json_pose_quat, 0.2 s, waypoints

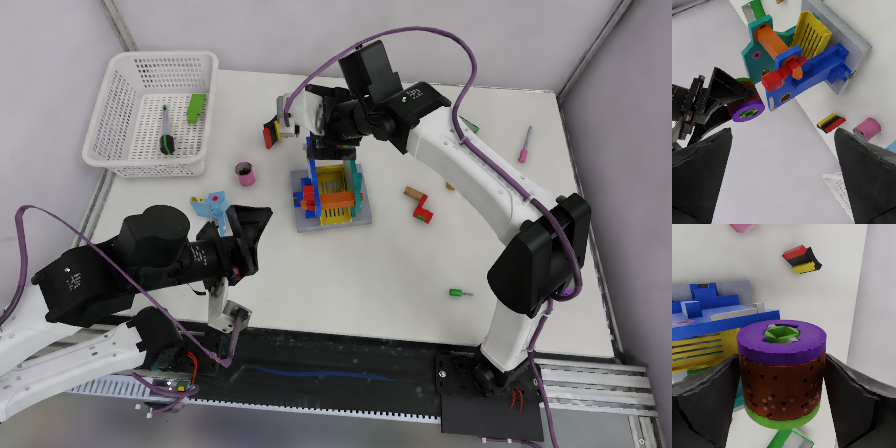R 380 34 235, 35 66 -66, 84 9 53, 68. L 166 133 232, 46 -70 -55, -14 55 -82, 85. Camera -122 -14 829, 46 2 -89, 7 -100 1
{"right": {"position": [0.380, 0.034, 0.235], "rotation": [0.061, -0.538, -0.737, -0.405], "gripper": 0.068}, "left": {"position": [0.166, 0.133, 0.232], "rotation": [0.179, -0.172, 0.862, -0.441], "gripper": 0.085}}

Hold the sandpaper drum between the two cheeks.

{"right": {"position": [0.380, 0.033, 0.229], "rotation": [0.058, -0.533, -0.739, -0.408], "gripper": 0.026}, "left": {"position": [0.166, 0.133, 0.231], "rotation": [0.179, -0.172, 0.863, -0.441]}}
